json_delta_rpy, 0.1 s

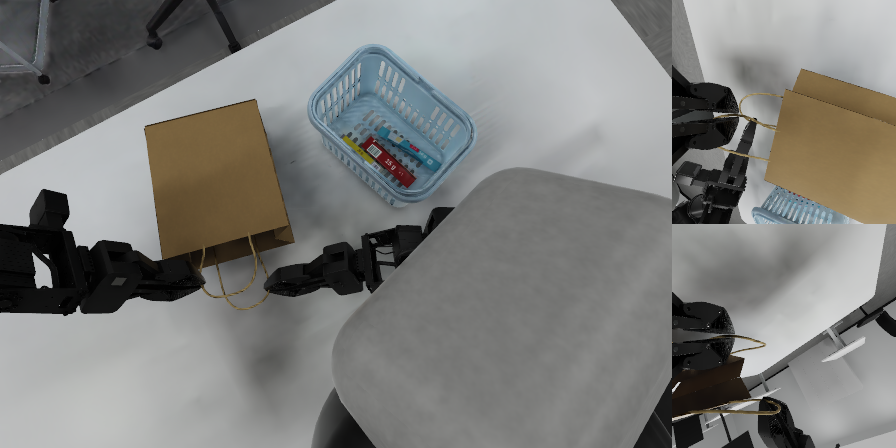R 233 149 102, 28 91 -32, 55 11 83, 3. L 285 232 198, -29 -48 -82, 23 -87 43, 3. Camera 161 56 845, 15 -8 -99, -49 -87 0

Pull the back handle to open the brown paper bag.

{"right": {"grip": 0.00}, "left": {"rotation": {"roll": 0.0, "pitch": -0.2, "yaw": 0.0}, "grip": 0.32}}
